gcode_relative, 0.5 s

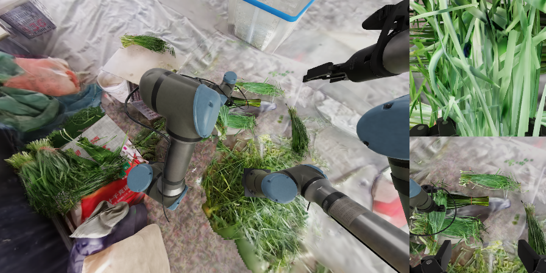R 376 -350 616, 47 2 -88, 4 -100 0, 88. L 537 -83 125, -1 0 -100, 6 -100 0, 65. Camera 51 9 946, 28 4 -96, 7 -100 -2

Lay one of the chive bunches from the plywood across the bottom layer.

T2 G91 G1 X-0.4 Y-0.4 Z-4.8 A0.0 B0.0 C0.0 S26.0
